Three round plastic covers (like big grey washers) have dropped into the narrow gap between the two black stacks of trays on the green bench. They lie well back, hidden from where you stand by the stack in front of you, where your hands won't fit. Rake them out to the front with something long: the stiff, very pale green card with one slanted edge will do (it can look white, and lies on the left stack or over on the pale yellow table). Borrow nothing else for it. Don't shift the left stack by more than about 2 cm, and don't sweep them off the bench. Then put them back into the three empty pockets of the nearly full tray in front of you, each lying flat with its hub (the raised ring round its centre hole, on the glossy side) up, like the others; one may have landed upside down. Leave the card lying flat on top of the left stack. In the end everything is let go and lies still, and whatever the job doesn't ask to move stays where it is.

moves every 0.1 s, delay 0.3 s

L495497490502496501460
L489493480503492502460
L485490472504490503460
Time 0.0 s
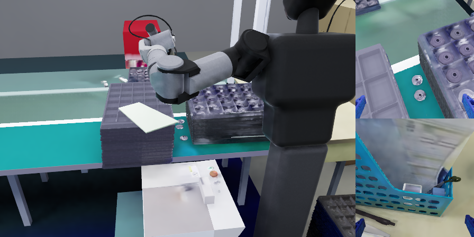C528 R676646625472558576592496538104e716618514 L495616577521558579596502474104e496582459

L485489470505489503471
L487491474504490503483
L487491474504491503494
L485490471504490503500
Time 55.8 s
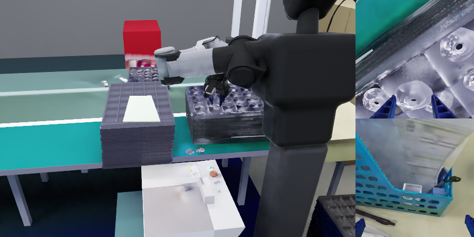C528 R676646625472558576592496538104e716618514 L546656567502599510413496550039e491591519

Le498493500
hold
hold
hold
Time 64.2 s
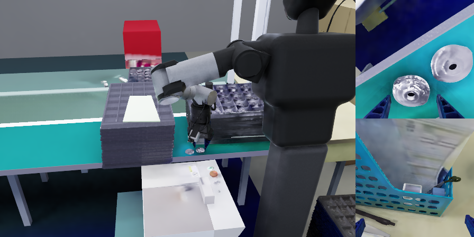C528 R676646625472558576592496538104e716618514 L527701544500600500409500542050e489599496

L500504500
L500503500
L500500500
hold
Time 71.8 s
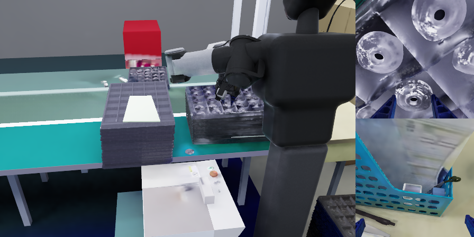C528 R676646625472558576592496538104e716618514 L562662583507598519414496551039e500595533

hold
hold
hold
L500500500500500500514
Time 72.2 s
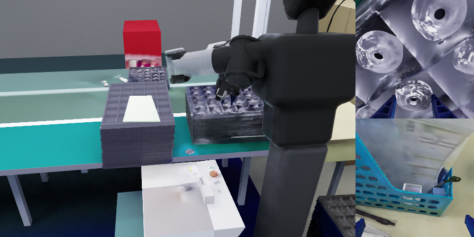C528 R676646625472558576592496538104e716618514 L562662583507598519414496551039e500595533

L500500500500500500506
hold
hold
hold
hold
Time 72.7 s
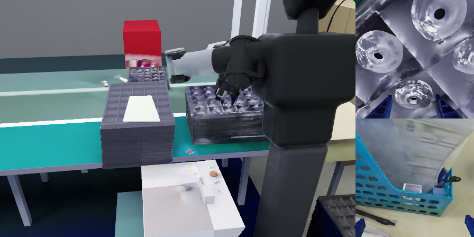C528 R676646625472558576592496538104e716618514 L562662583507598519414496551047e500595533

hold
L499487497
L498473494
L492467490500499500500
L486470484498498501500
L479483479496497501500
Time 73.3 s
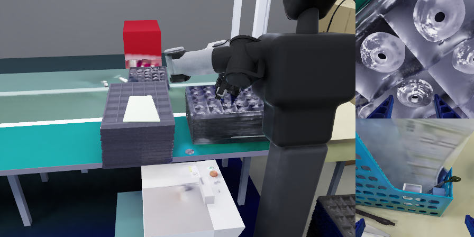C528 R676646625472558576592496538104e716618514 L562659582507598518414497551045e499593533

L476494477495497501500
L475501476494496501500
L476501476495496501500
L475501475494496501500
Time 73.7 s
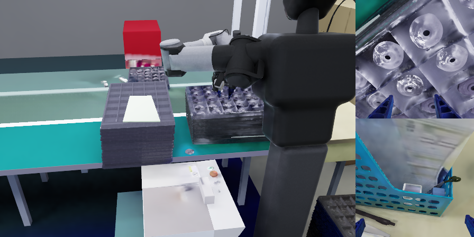C528 R676646625472558576592496538104e716618514 L555650575505599514412498548045e494585529

L475501475494496501500
L474501476494496501500
L474502474494496501500
L474503475494496501500
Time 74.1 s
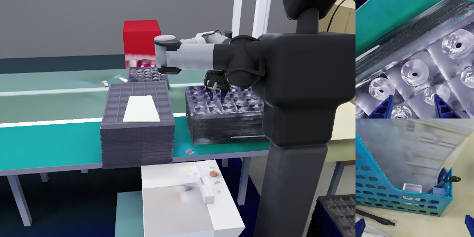C528 R676646625472558576592496538104e716618514 L545651565503600506410501543045e489579519

L476509476495496501500
L476515478496495501500
L477517478496495501500
L480524483498495501500
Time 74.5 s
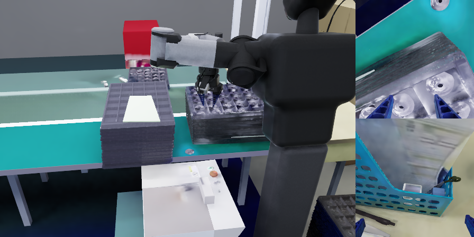C528 R676646625472558576592496538104e716618514 L534652555502600497407503538045e486570509

L484530487501495501500
L486531487501495501500
L488532487500496501500
L488534489500496500500
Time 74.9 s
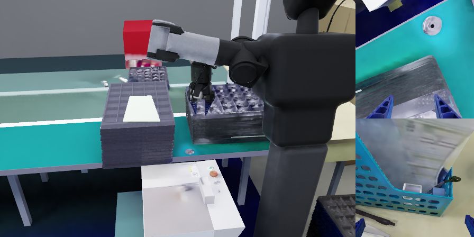C528 R676646625472558576592496538104e716618514 L526660548501600495405503531045e486564502

L489534490501495500500
L489534491501495501500
L491534491501496500500
L491531493501496500500e499523491
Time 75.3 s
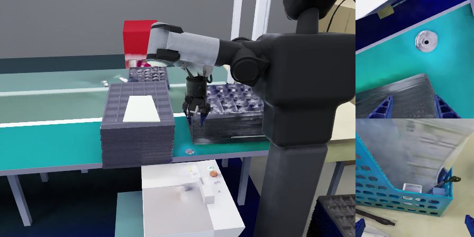C528 R676646625472558576592496538104e716618514 L520673544501600497403501526045e485567500

L493520495500497500500e499517492
L496516497500498500500
L496516499501499500500
L498517497501498500500
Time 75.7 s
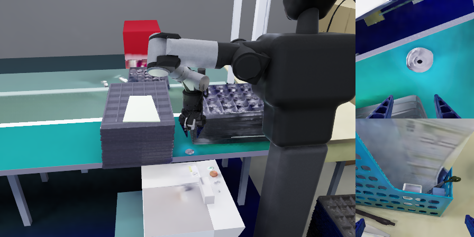C528 R676646625472558576592496538104e716618514 L517686541500600499402501521045e485574498

L497513498
L498510498
L498509499
L499508499
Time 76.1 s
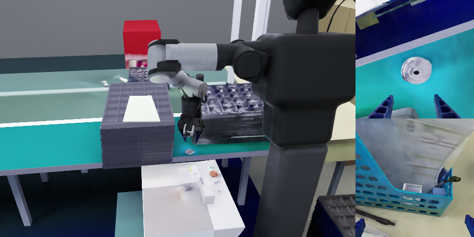C528 R676646625472558576592496538104e716618514 L516692541500600500402500519045e485579497

L499506499
L498505500
L499505499500499500500
L499506499
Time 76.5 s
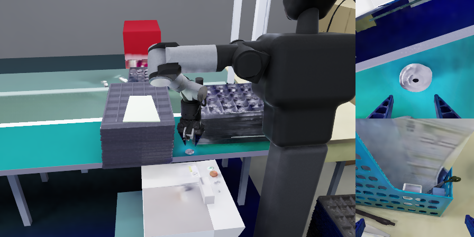C528 R676646625472558576592496538104e716618514 L515695541500600500402500518045e485582496

L499504499
L499502500
hold
hold
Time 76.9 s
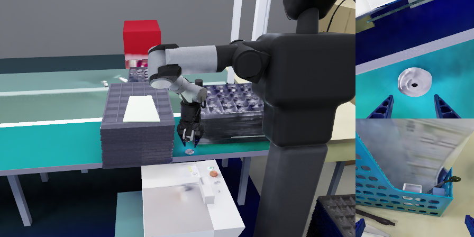C528 R676646625472558576592496538104e716618514 L515697540500600500402500517045e485584496

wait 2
L500502500501500500506
L500504500501500500506
L500506499
L500504500
L500504500
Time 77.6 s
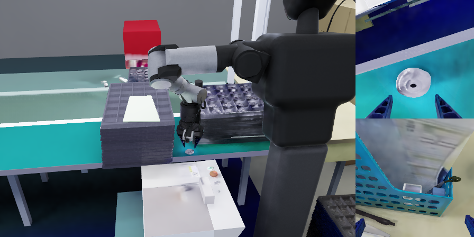C528 R676646625472558576592496538104e716618514 L515698541500600501402500518048e485584496

L500505500
L500504500
L500504500
L500505500
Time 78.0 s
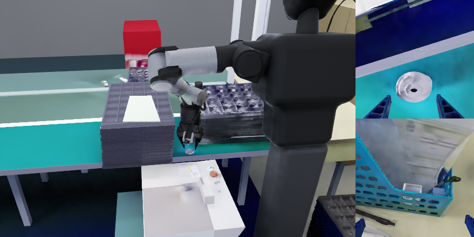C528 R676646625472558576592496538104e716618514 L515700540500600501402500517050e486586496

L500503500
L499503500
L499503500
L500504500
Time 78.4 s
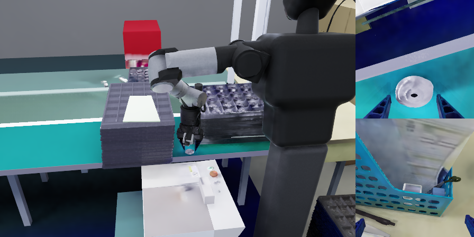C528 R676646625472558576592496538104e716618514 L515701540500600501402500517050e486588496

L500503500
L500503500
L500503500
L500500500
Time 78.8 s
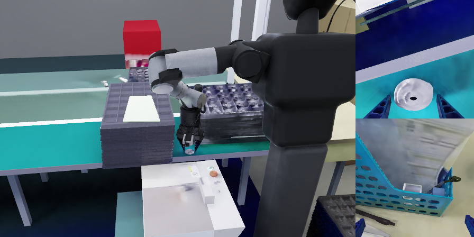C528 R676646625472558576592496538104e716618514 L515703540500600501401500517050e486589496

hold
L500499500
L500498500
hold
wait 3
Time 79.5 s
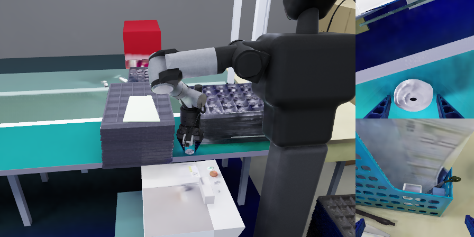C528 R676646625472558576592496538104e716618514 L515703540500600500402500517050e486589496

L500500500500500500475
L500500500500500500475
L500500500500500500485
L500500500500500500487
L500500500500500500487
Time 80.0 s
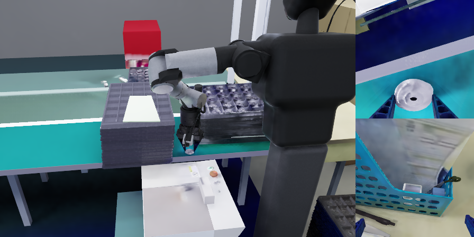C528 R676646625472558576592496538104e716618514 L515703540500600501402500517040e486588496

L500500500500500500487
L501485500
L501471500
L506457504499503500490
L511450506498505500490
L514446512498507499490
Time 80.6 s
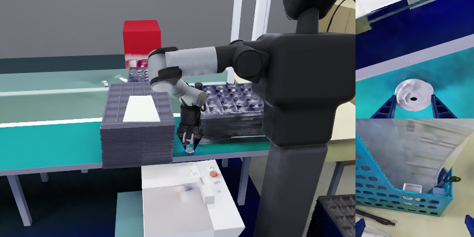C528 R676646625472558576592496538104e716618514 L515699540500600500401500517039e486585496

L515447511498507499490
L516447514499507500490
L518448514498507500490
L522451517499507499490
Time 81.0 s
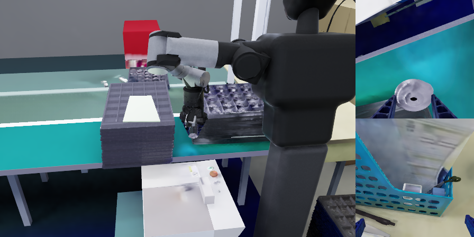C528 R676646625472558576592496538104e716618514 L519679542501600496403502523039e485571498

L526453519500507499490
L531469518502506499490e499526518
L533482517504505499490e501534522
L534488513504505498490
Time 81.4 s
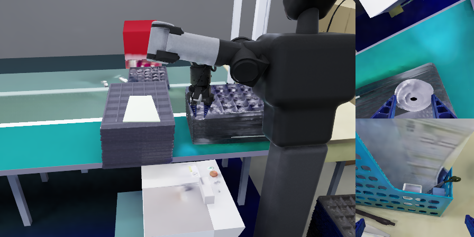C528 R676646625472558576592496538104e716618514 L527658547502600492405504531039e486566502

L534492513504504498490
L535496512503503498490
L536498511503504499490
L521498507503503500490
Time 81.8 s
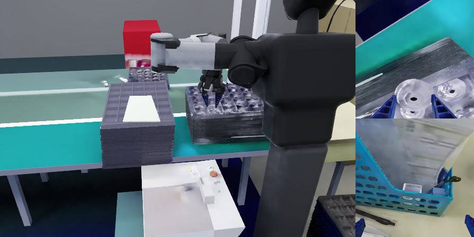C528 R676646625472558576592496538104e716618514 L540651553503600496407504537039e487577512

L521498507503502499490
L528498510504502499490
L536498511504504499490e519506534
L521499507502503500490e512495522
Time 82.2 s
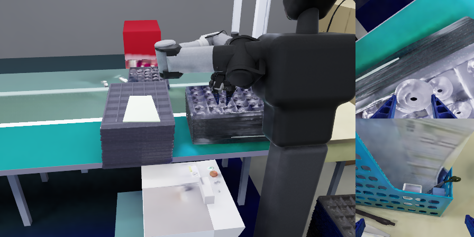C528 R676646625472558576592496538104e716618514 L552650556505600500409504541039e491585523

L521499508504502500490
L528499510505501500490
L536497510506503499490
L521498507504502500490e514496518
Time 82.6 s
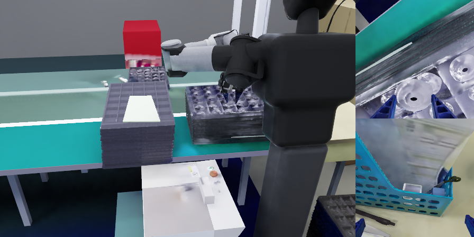C528 R676646625472558576592496538104e716618514 L563649560506600505410503543039e497587533

L521499507504502500490e514494517
L527498510506502499490
L535498511507503499490
L520499507504502500490
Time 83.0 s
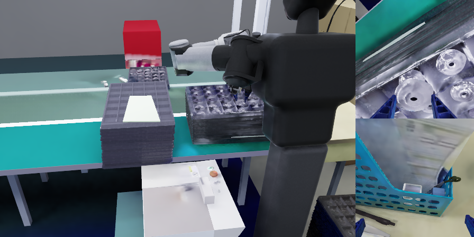C528 R676646625472558576592496538104e716618514 L574649564507599512411501545039e505589542

L521500507504502499490
L525501510505502499490
L529502507504502498490
L519502506503501499490
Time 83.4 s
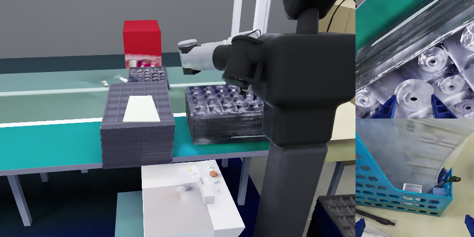C528 R676646625472558576592496538104e716618514 L584648566509598518412499548039e513591549

L511508504
L506512504501500500490
L505512502
L504510501
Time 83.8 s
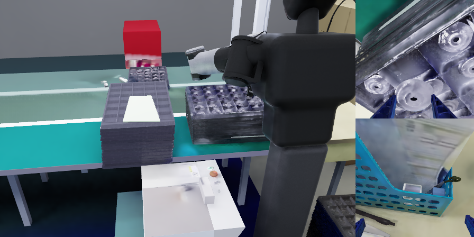C528 R676646625472558576592496538104e716618514 L594649570512596524413498550039e522599552

L503508501501501500490
L502507501
L502506500
L502505501
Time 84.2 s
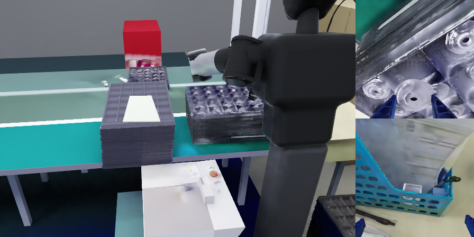C528 R676646625472558576592496538104e716618514 L596652571512596525413498550039e524601552

L502505501
L502506501
L502504501
L501502501e503507498
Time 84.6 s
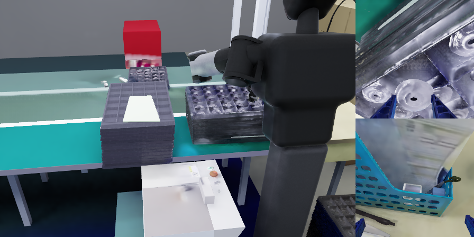C528 R676646625472558576592496538104e716618514 L597655571512596526414497551039e524602551

Le503506498
hold
hold
hold
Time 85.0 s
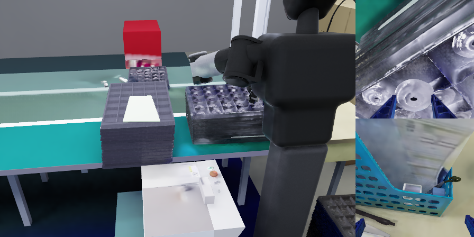C528 R676646625472558576592496538104e716618514 L598656572512596526414497551039e525604551

L499502500
L499504500
L500506499
L500505499
L500505499
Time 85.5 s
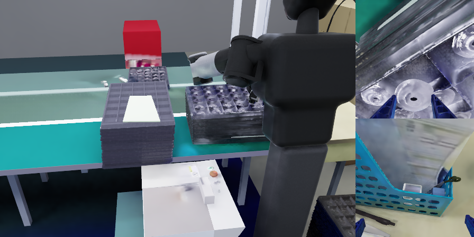C528 R676646625472558576592496538104e716618514 L597657572512596526414497551039e525604551

L500505500
L500504500e502509496
L500504500e502510495
L500505500
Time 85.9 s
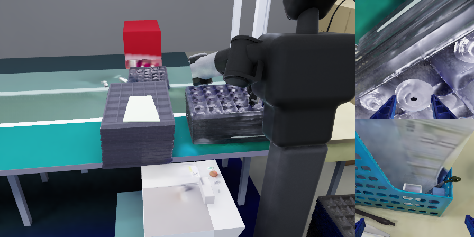C528 R676646625472558576592496538104e716618514 L597658572512596526414497551039e524605550

L499504500
L500504500
L500505500
L500505500
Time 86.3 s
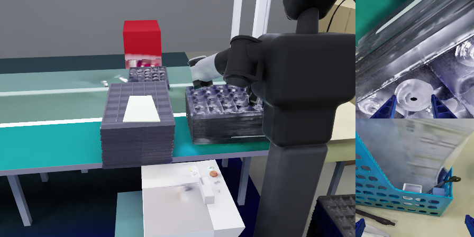C528 R676646625472558576592496538104e716618514 L597660572512596526414497551039e525608549

L500504500
L500504500e502509495
L500504500e502510495
L500504499
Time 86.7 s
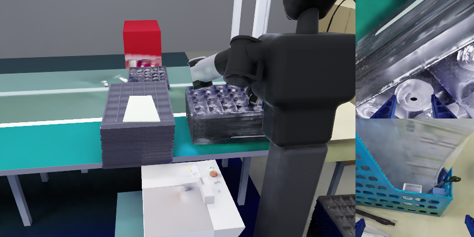C528 R676646625472558576592496538104e716618514 L597661572512596526414497551039e524609548

L500500500
hold
hold
hold
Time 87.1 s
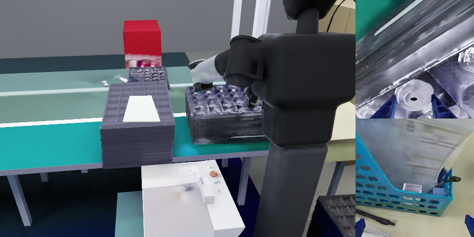C528 R676646625472558576592496538104e716618514 L598662573512596526414497551039e525611547

hold
L500500500500500500514
L500500500500500500507
hold
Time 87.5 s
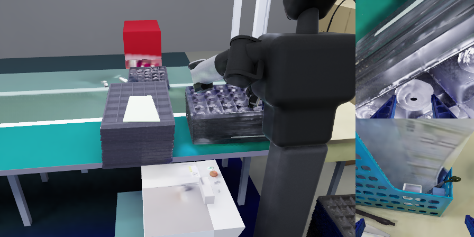C528 R676646625472558576592496538104e716618514 L597662572512596526414497551039e525611547

hold
hold
hold
hold
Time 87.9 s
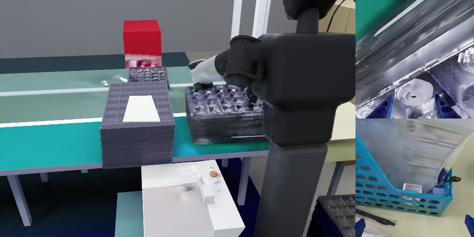C528 R676646625472558576592496538104e716618514 L597662572512596526414497551046e525611547

L499491498
L498483495
L498473494
L497469492
L498468493
L498470493
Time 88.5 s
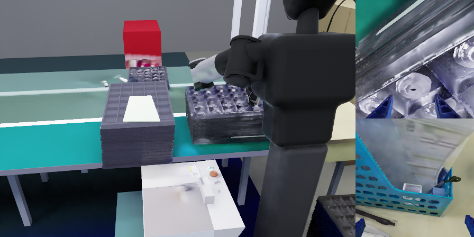C528 R676646625472558576592496538104e716618514 L597658571512596525414497550046e525609548

L499482497e499488506
L499494501
hold
hold
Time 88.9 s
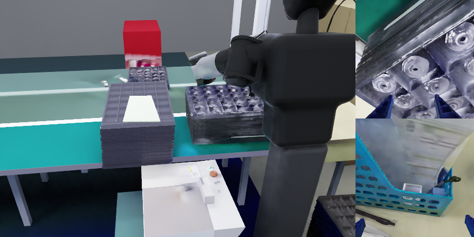C528 R676646625472558576592496538104e716618514 L596647568512596525414498551046e526604552

hold
hold
hold
hold
